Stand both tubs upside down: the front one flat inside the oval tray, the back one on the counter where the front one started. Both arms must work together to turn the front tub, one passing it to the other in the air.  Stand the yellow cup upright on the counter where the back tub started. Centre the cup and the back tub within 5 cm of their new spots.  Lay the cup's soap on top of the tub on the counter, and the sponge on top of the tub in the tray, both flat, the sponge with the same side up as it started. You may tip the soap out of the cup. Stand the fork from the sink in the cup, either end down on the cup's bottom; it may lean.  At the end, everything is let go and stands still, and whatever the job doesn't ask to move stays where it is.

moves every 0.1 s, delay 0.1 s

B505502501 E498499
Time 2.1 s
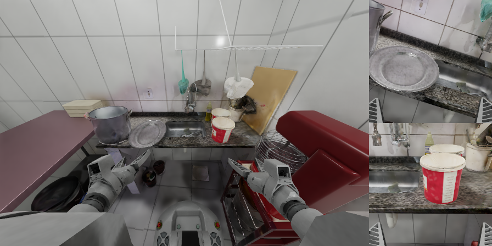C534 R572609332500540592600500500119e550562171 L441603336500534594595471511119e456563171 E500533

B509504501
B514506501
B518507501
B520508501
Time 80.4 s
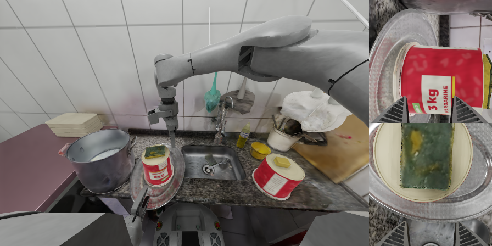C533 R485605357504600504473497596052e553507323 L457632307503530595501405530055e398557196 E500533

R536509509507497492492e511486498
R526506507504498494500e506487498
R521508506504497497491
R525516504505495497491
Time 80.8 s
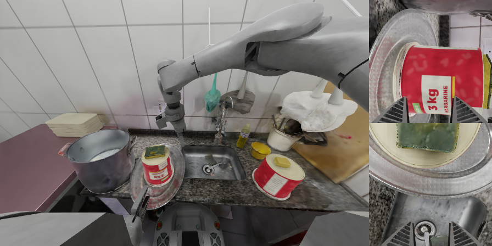C533 R496609361511599512469492595040e557504323 L457632307503530595501405530055e398557196 E500533

R533520503505495497495
R523515502503497498500
R522518501503497499495
R524523502504496500495
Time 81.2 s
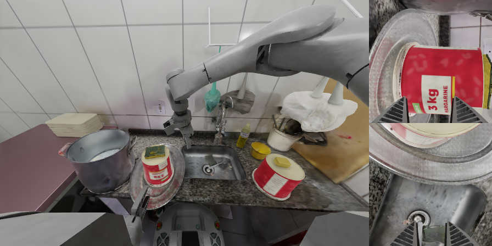C533 R505614363513597519464487592033e564505324 L457632307503530595501405530055e398557196 E500533

R529528500504495500500e527506500
R521520499503497500500e518501499
R517519497502496501500
R519524500503495502500
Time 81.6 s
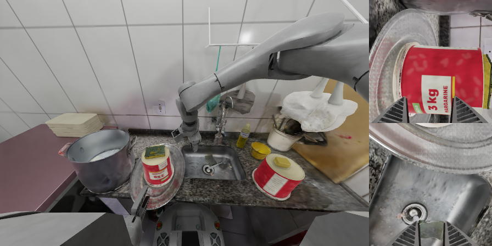C533 R515624364512596526458481589029e574508324 L457632307503530595501405530055e398557196 E500533

R524530498503494503500
R516522497502496502500
R515523496502496503500
R517528498503494504500
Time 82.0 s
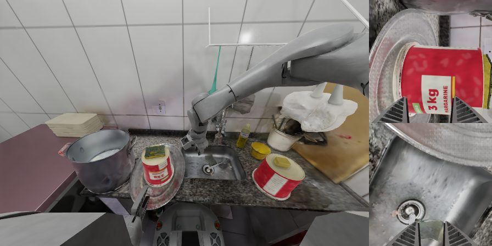C533 R522632365508595531453476585029e583511323 L457632307503530595501405530055e398557196 E500533

R521533493502494504500
R513523495501496504500
R513523495501496504500
R516528498502495504500
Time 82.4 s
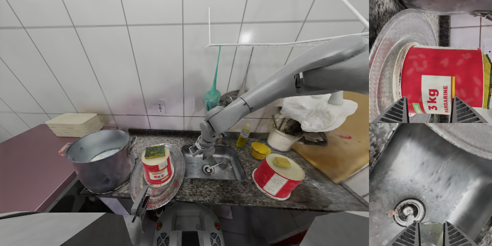C533 R529642365501594535449470580029e593516320 L457632307503530595501405530055e398557196 E500533

R519533495501495505500
R512523495501496504500
R513522496501497504500
R516527499501496504500
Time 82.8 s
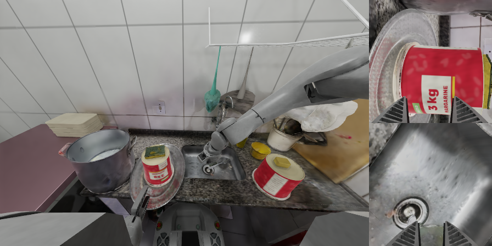C533 R536652365494592538445465576029e602519315 L457632307503530595501405530055e398557196 E500533

R521532499500497504500
R514522500500498503500
R515522501500499503500
R519525504500498503500
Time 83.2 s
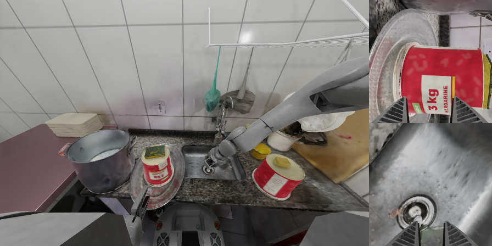C533 R543663366487591539443461573029e609524311 L457632307503530595501405530055e398557196 E500533

R525530503499499503500
R516521502e512514489
R518519505497502502500e508514491
R522521509494503502500
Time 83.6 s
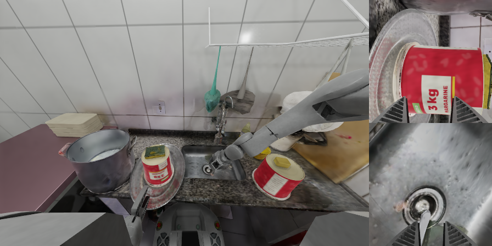C533 R551671368484591537444460573029e612528308 L457632307503530595501405530055e398557196 E500533

R527523513494504501500
R518517508496503501500
R517513511493506500500
R519511516490509499500
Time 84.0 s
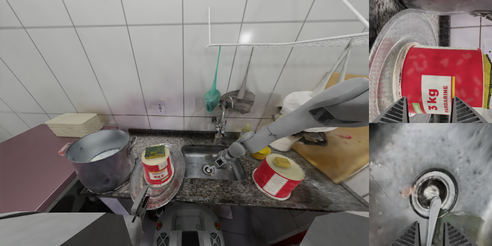C533 R560678373486594531449466579029e612532307 L457632307503530595501405530055e398557196 E500533

R518509519492508498500
R510507508495505499500
R507505505495504500500
R508505507495504500500
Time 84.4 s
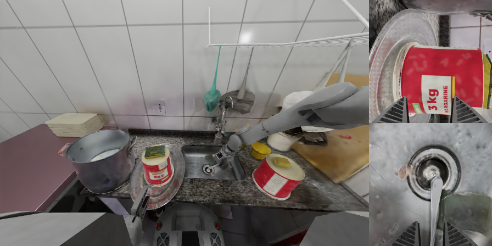C533 R566680379490596524456474586029e609535310 L457632307503530595501405530055e398557196 E500533

R508505509496504499500
R505505505496503499500
R503504503496503500500
R502503502497502500500e497510500
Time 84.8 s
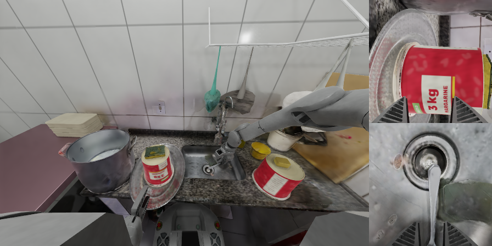C533 R570681383493598519461480590029e606538311 L457632307503530595501405530055e398557196 E500533

R502503502498502500500
R504504500498502500500
R504504500498502500500
R501503501498501501500
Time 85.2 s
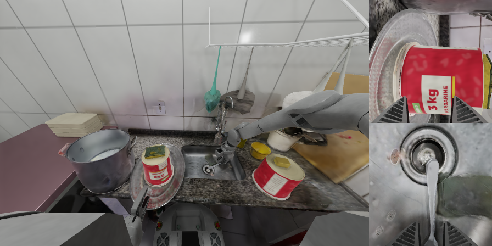C533 R571682384494598517463482591029e605541311 L457632307503530595501405530055e398557196 E500533

R500503501498501501500
R499502500
R497501498
R497501498
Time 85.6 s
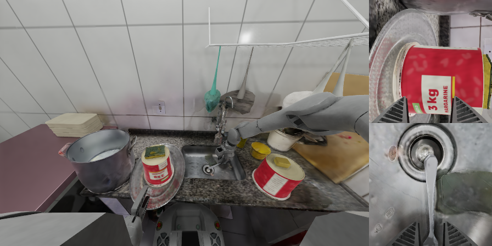C533 R572682385494599516464483592029e605542311 L457632307503530595501405530055e398557196 E500533

R497501498
R497501498
R498501499
hold
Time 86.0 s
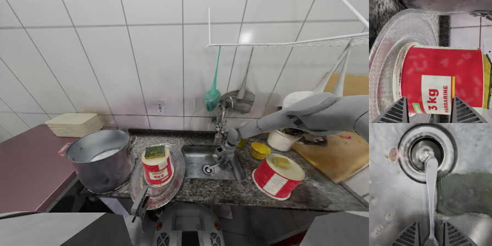C533 R572683384493599516464483592029e604542311 L457632307503530595501405530055e398557196 E500533

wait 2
R500501500
R501503501
R501505502
R501505501
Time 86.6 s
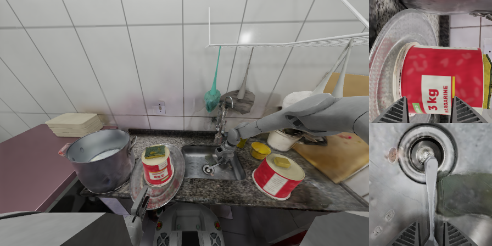C533 R572683385493599516464483592029e604543312 L457632307503530595501405530055e398557196 E500533

R501505500500501499495
R501505501500501500495
R502505503
R502504502
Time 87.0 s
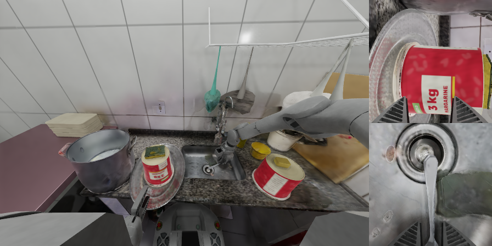C533 R572685385493599516465483592025e603545312 L457632307503530595501405530055e398557196 E500533

R501504501
R501505501500501500500
R501505501
R502505501
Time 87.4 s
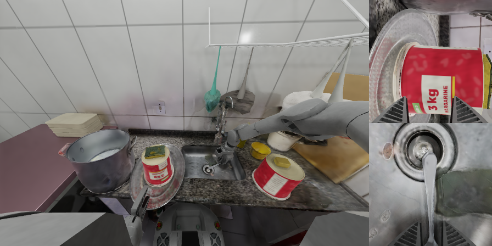C533 R572687386493599516466483592025e602547312 L457632307503530595501405530055e398557196 E500533

R501505501
R500505501
R500505501
R501505500
